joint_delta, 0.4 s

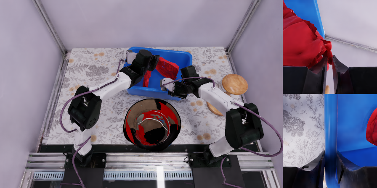R joints 20 88 58 -30 -20 -62, 332 -154 116, 35 47 -81, 93 -14 32, 20. L joints -39 111 88 0 -17 -99, 473 -53 247, 87 -32 -38, 35 -14 92, 9. Camera -186 16 976, 51 1 -86, 0 -100 -2

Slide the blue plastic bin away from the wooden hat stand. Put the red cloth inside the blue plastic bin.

R500500500500500502480 L507562554378537475491
